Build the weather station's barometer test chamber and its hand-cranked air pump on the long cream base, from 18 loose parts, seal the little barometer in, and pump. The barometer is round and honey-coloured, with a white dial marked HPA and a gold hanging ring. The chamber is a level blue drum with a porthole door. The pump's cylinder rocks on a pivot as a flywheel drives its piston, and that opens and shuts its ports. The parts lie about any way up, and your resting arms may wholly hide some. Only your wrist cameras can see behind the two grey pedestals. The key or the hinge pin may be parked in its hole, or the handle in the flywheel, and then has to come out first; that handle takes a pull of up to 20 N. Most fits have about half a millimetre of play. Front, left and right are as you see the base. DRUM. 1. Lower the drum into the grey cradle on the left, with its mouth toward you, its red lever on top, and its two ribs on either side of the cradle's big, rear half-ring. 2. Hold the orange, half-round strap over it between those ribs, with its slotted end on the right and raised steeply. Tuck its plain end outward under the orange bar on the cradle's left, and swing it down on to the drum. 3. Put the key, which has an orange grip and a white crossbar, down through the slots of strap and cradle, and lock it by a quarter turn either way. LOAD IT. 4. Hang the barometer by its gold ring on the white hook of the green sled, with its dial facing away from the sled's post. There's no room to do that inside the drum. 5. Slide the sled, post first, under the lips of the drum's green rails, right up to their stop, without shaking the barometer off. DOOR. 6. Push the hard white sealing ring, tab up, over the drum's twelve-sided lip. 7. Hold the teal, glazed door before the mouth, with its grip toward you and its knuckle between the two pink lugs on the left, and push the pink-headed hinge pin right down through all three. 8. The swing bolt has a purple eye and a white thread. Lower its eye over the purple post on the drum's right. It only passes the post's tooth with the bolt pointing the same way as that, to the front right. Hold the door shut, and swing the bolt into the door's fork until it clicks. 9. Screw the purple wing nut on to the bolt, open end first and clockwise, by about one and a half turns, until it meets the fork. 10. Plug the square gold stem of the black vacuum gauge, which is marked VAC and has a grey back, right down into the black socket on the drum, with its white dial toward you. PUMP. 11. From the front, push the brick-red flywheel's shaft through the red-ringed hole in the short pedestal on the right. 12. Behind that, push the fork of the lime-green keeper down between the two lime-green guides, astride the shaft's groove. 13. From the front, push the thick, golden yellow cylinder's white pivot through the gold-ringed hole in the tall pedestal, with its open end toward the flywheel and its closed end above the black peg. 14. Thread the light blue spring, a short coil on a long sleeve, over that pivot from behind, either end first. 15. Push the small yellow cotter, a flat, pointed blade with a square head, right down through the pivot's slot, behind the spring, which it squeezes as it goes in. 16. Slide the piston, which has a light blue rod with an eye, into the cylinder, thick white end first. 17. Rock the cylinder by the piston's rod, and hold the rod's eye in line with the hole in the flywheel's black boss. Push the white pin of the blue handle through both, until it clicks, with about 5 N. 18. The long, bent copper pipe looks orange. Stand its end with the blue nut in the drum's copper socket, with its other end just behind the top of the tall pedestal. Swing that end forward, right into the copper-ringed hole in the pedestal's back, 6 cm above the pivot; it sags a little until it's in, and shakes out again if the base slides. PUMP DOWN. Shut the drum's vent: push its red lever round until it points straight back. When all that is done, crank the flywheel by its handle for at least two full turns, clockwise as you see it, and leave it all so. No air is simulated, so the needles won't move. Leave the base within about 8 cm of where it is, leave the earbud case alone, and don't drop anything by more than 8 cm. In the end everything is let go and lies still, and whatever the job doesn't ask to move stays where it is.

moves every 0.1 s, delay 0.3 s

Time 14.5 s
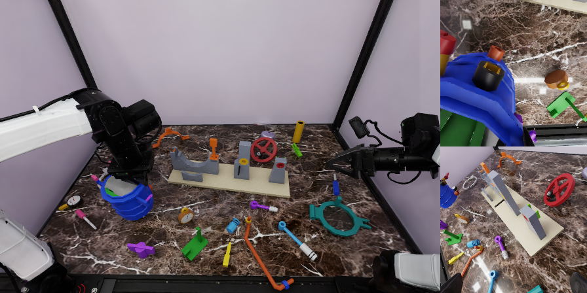C540 R574601360424546547564538566096 L443607350510599512600491498013

L524473539533505494490
L532476545535504491490
L535478547537504490490
L535481546537502489490
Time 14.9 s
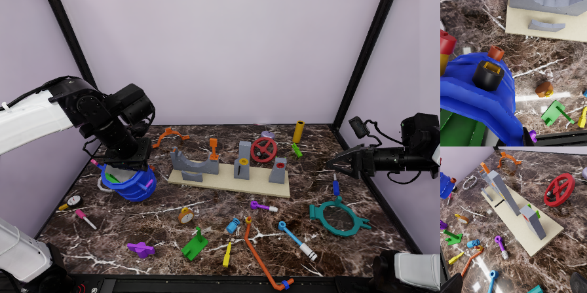C540 R574601360424546547564538566096 L445600354513595530599489491013

L536480546538501488490
L536476544539499486490
L536471542540498484490
L535466539541496482490
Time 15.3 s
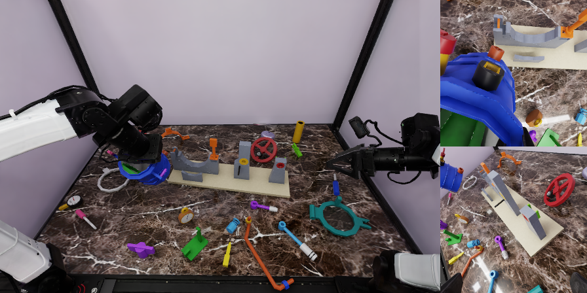C540 R574601360424546547564538566096 L453601363519585549598487485013

L533462537541495481490
L530459533541493479490
L527456530541492478490
L524456526539491477490
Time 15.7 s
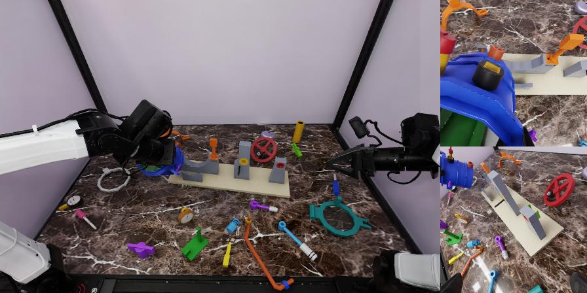C540 R574601360424546547564538566096 L462605371525571566597484480013

L522456523538490476490
L521460521536489476490
L521465520534489475490
L526467522533490472490
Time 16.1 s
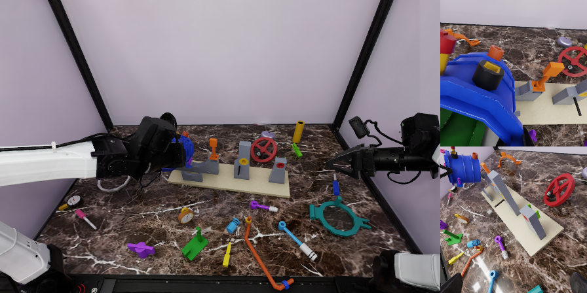C540 R574601360424546547564538566096 L468604376529550581595478479013

L527470522533491470490
L528479520531491469490
L528487518530492469490
L525496514527494470490
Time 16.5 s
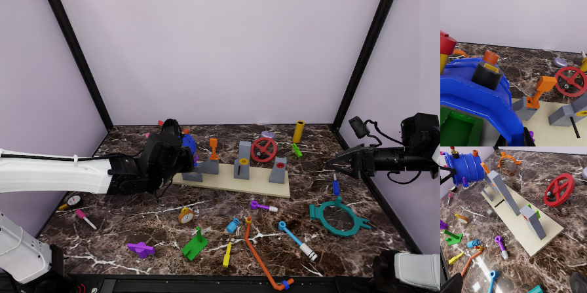C540 R574601360424546547564538566096 L472606379525534591595475483015

L521503509523496472490
L517508504518500475490
L513507500513503479490
L507508498508506484490
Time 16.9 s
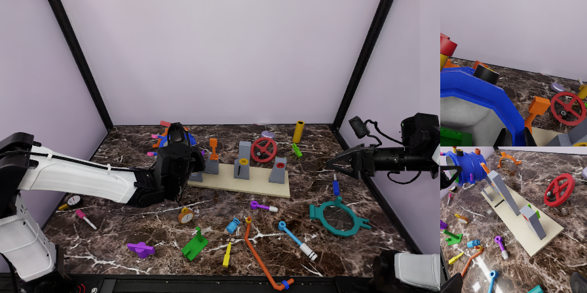C540 R574601360424546547564538566096 L477606383517513598594468488017

L501507499505505488490
L501510499504506490490
L502514499502506492490
L502518499502506494490
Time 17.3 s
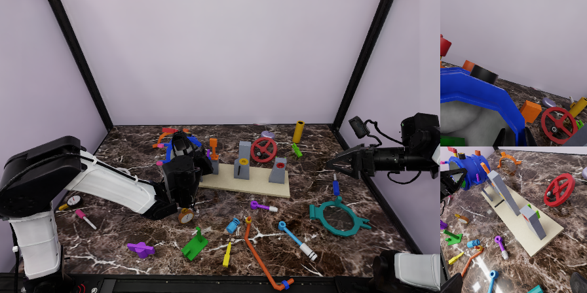C540 R574601360424546547564538566096 L480608384517502599590458486017

L503521499501506495490
L503524498500507496490
L502523498499507496490
L501521499499507497490
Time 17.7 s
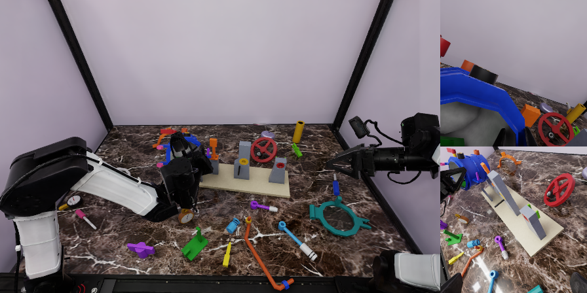C540 R574601360424546547564538566096 L480607384516499599588456485017

L500518499499506497490
L499518500499506497490
L499518500499506497490
L499518500499506497490
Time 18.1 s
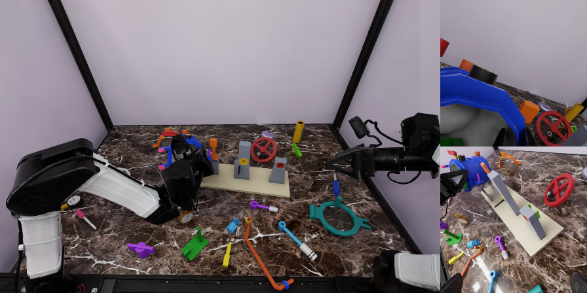C540 R574601360424546547564538566096 L481609384517498599588455484017

L500518500499506498490
L500518500498506498490
L500518500498506498490
L500518500498506498490
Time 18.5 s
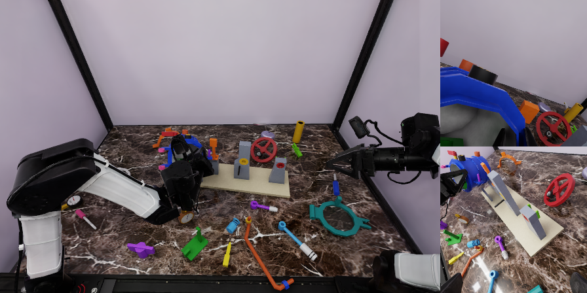C540 R574601360424546547564538566096 L481609384517498599588455484017

L499518500498506498490
L499518500498506498490
L499518500498506498490
L499518501499506497490
L499519502499507497490
L499520501499507497490
L499522501499507497490
L500524501499508498490
L500526501499508499490
L500527501499508499490
L500529501498509500490
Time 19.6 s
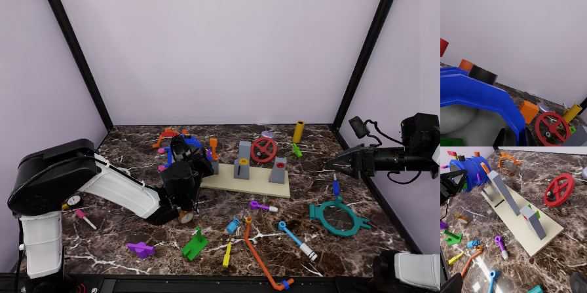C540 R574601360424546547564538566096 L481609383517497598587454483017

L500530501498509500490
L498528502498508500490
L495524502499506499490
L493522503499505498490
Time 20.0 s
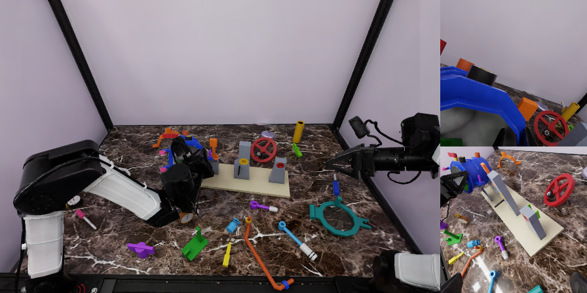C540 R574601360424546547564538566096 L482612383522497598587455479018

L492520503499504497490
L491519503499503497490
L490519503499503497490
L489519503500503498490
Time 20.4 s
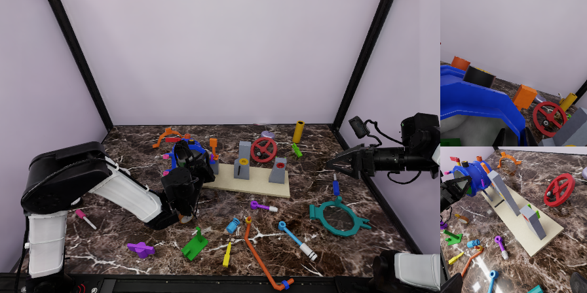C540 R574601360424546547564538566096 L483614382525497597587456476018

L488520503499502498490
L487519504
L486518504499501498490
L485517505
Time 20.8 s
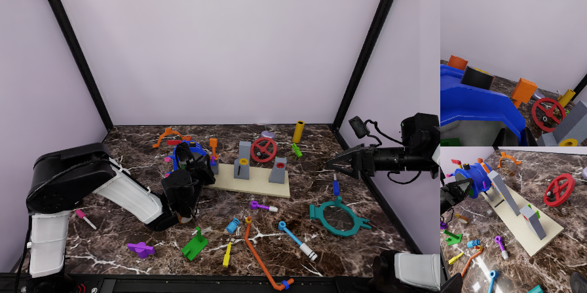C540 R574601360424546547564538566096 L484617382528498596587457474018

L485516505
L485516505
L485516505
L485517505
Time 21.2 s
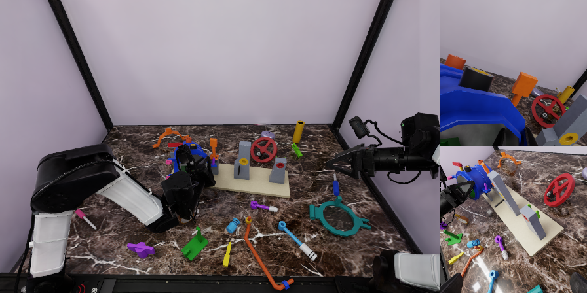C540 R574601360424546547564538566096 L484618382529497596586457473018

L485517505
L486517505
L486517506
L486517506
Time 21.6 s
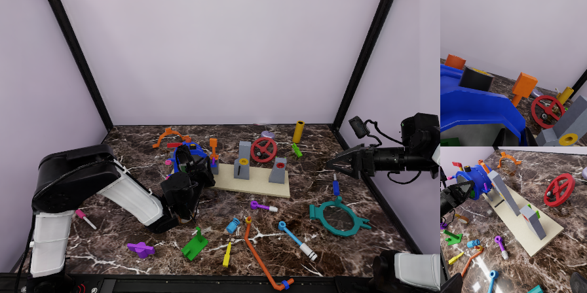C540 R574601360424546547564538566096 L484618382529497596586456473018

L486517506
L486517505
L486517506
L486517506
L486517506
L500500500500500500490
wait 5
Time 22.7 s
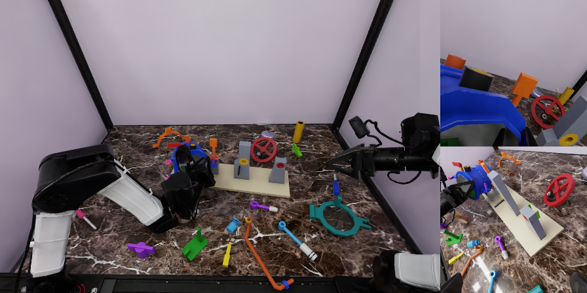C540 R574601360424546547564538566096 L484618382528497596586457474018

L494500502500499500490
L491500504500498500490
L490500504
L488499505500497500490
L486498505500496501490
L485496506500496501490
L484495506501496501490
L484495506501496500490
L484496505501496500490
L484498505501496500490
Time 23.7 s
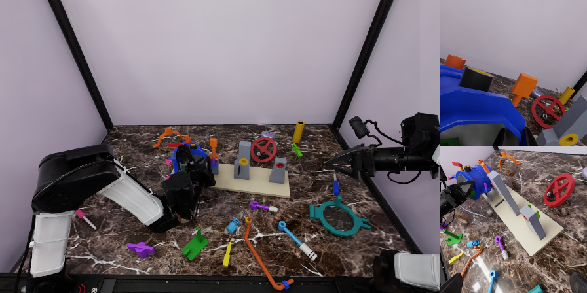C540 R574601360424546547564538566096 L484618382528498596586457474018

L484500505501496500490
L484500505501496500490
L484499505501496500490
L484499505501496500490
L484499505501496500490
L485500505501496500490
L485500505501496500490
L485499505501496500490
L485499505501496500490
L485500505501496500490
L485499505501496500490
L485499505501496500490
L485499505501496500490
L485500505501496500490
L484499506500496501490
L483499507500496501490
L485497505500496501490
L486495503501497500490
L486496503501497500490
L486496504501497500490
L486498504501497500490
L486500504501497500490
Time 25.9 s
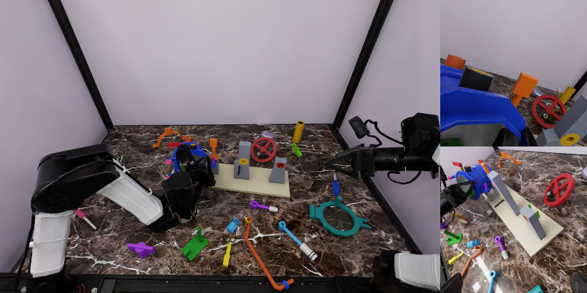C540 R574601360424546547564538566096 L484618382528498596587457474018

L486500504501497500490
L486500504501497500490
L486500504501497500490
L486500504501497500490
L486500504501497500490
L487499504500496500490
L487499505500496500490
L487499505500495500490
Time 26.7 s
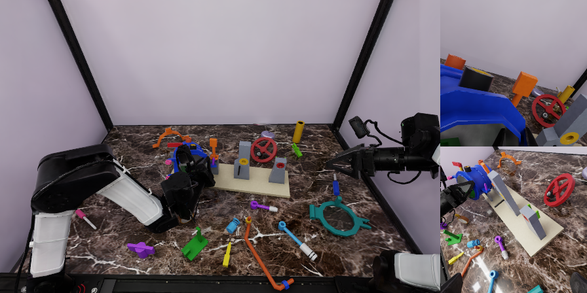C540 R574601360424546547564538566096 L484618382529498596586458473018

L487499505500495500490
L487499505500495500490
L487499505500495500490
L487499505500495500490
L487499505500495500490
L484499507500494499490
L480500509501492499490
L479501509501492499490
L478502510500491499490
L477503510500490499490
L475504511500489499490
L475506512500489499490
L474507512500489499490
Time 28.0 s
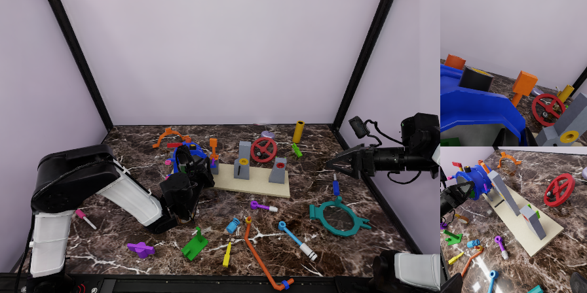C540 R574601360424546547564538566096 L484618382529497596586458472018

L474508512500489499490
L474510512500489499490
L475512512500489499490
L475513512500489500490
L476516513499489501490
L476520513498489502490
L477522512498490503490
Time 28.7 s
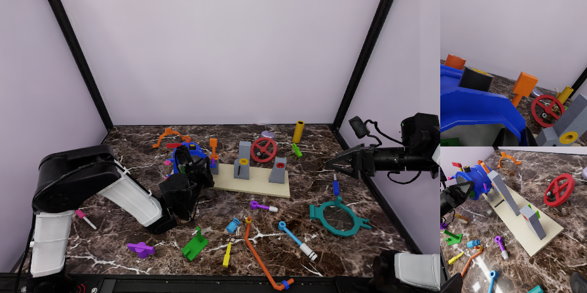C540 R574601360424546547564538566096 L484618381529496596586457472018

L477525512497490504490
L477525512496490505490
L477525512496490506490
L477525512496490506490
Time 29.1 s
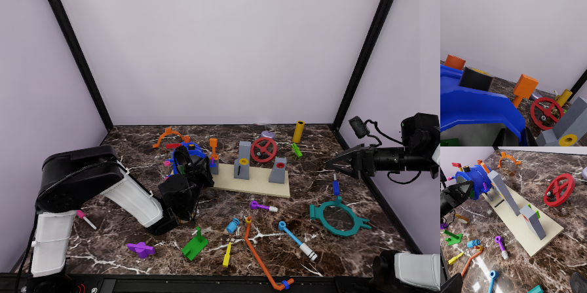C540 R574601360424546547564538566096 L483617381528494596585455472018

L477525512496490506490
L477525512496490506490
L478525512495490506490
L478525512495490506490
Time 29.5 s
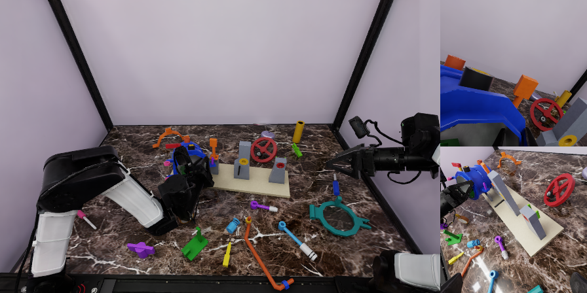C540 R574601360424546547564538566096 L483617381528493596585455472018

L478525512495490506490
L477525512495490506490
L478525512495490506490
L478525512495490506490
L477525512495490506490
L477525512495490506490
L500500500500500500490
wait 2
L499501501
L496503503499498502490
L493505505498497503490
L492506506498496504490
L492506506498495505490
L491507507497495506490
L489507507497494507490
L489508508497494508490
L487508508497493508490
L487508509497493509490
L486509509497492509490
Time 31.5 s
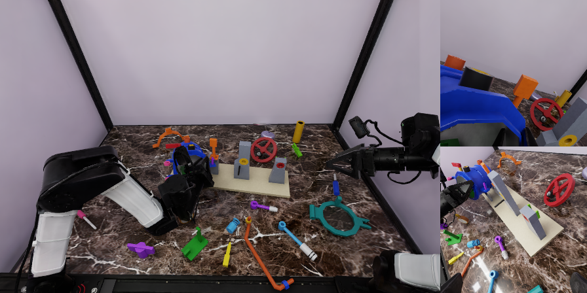C540 R574601360424546547564538566096 L483618382529494596585456472018

L486511509496492510490
L486513509496492510490
L486515509496492510490
L485517509495492511490
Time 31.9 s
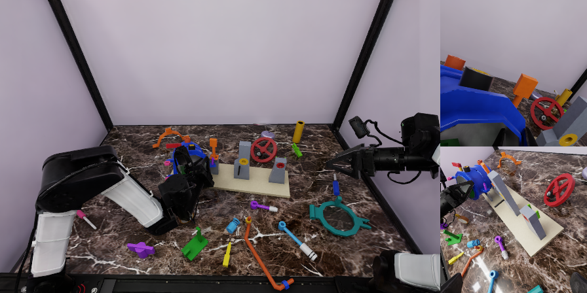C540 R574601360424546547564538566096 L484618382529495596585456472018

L485519509495492511490
L485520509495492511490
L484520509495492510490
L483520509495492510490
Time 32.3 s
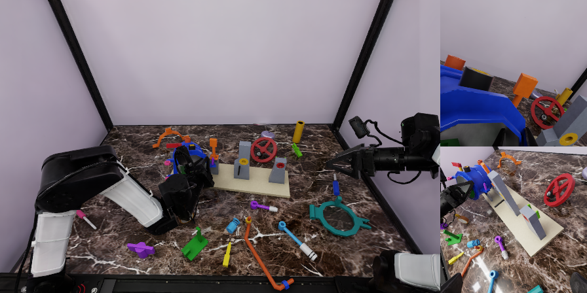C540 R574601360424546547564538566096 L484618382529495596586457472018

L484520510495492510490
L484520510495492510490
L486520509495492510490
L488520507495492510490
L487520506495492510490
L487520505495493510490
L485520507495492510490
L484520509495492510490
L484520509495492510490
L484520509495492510490
L485520509495492510490
L485520509495492510490
L485520509495492510490
L485520509495492510490
L485520509495492510490
L484520509495492510490
L484520509495492510490
L485520509495492510490
L485520509495492510490
L484520509495492510490
L485520509495492510490
L500500500500500500490
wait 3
L496503503499497502490
L493504505498495503490
L492505506498495503490
L491505506498494504490
L490506507498493504490
L488506507497492505490
L487507508497491505490
L486507509497490506490
L486507509497490506490
L486507510497489507490
L486510509496490507490
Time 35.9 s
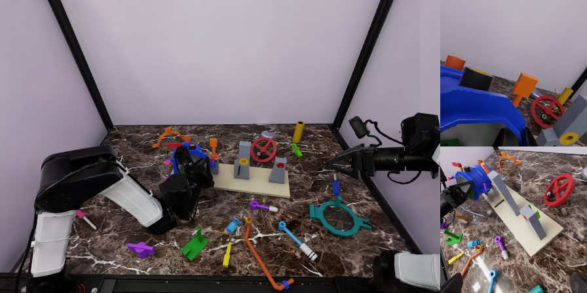C540 R574601360424546547564538566096 L484618382529495596586457472018

L485512509496490508490
L485515509496490508490
L485517508495490509490
L484518508495490509490
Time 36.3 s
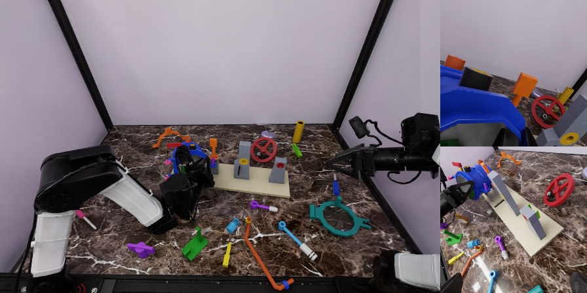C540 R574601360424546547564538566096 L484618382529496596586458472018

L484520508495490509490
L483520508495490509490
L482520509495490509490
L483520510495490509490
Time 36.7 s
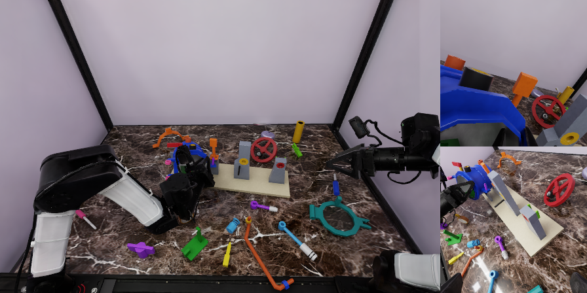C540 R574601360424546547564538566096 L484618382529496596586458472018

L484520511495490509490
L486520509495490509490
L488519506495490509490
L488519506495490509490
L487519505495491509490
L485520503496491508490
L484520505496491508490
L483519508496490508490
